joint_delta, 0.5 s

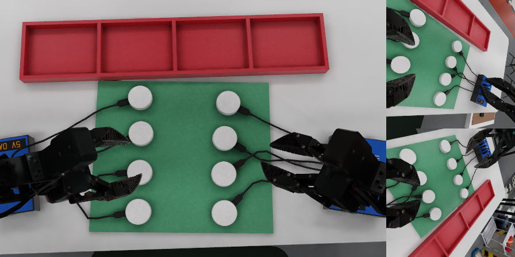R joints -28 -69 41 -128 -54 42 15, 407 -134 141, 34 61 -71, 87 -49 0, 30. L joints -33 62 -47 -125 41 48 -26, 402 105 113, 25 -62 -74, -93 -37 0, 58. Camera 298 4 842, 21 -1 -98, 1 -100 1

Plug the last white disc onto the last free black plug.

R500500500500500500500502 L547579550490559446525501
